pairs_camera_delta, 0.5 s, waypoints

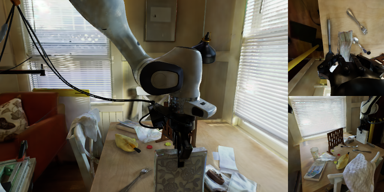R 114 207 542, -1 97 23, -7 -23 97, 26. Camera 494, 1 -97 -23

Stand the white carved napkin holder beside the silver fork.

position x=-96 y=-18 z=+17 rotation rx=-0.1 ry=-33.0 rz=-7.9 grip=-26
